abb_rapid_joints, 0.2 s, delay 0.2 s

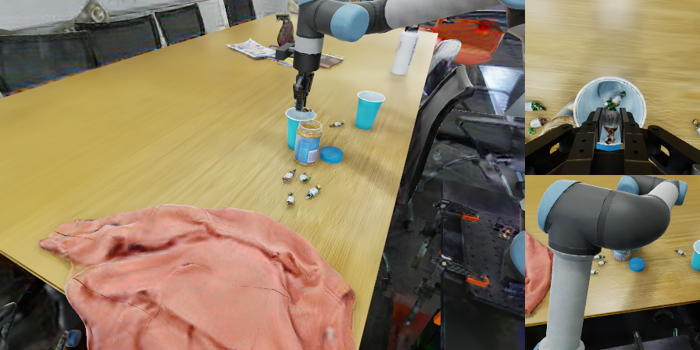R joints -200 -61 82 -112 -90 -33, 679 -101 151, 1 0 -100, 23 -97 0, 19. Camera 253 687 536, 46 -66 -60, -80 -60 4
MoveAbsJ [-199.8,-60.8,82.3,-111.8,-89.8,-33.0], vmax, fine, tool0;
g_MoveTo 18.7;

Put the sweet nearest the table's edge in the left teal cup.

MoveAbsJ [-199.8,-58.8,85.4,-116.5,-89.8,-33.0], vmax, fine, tool0;
g_MoveTo 32.1;
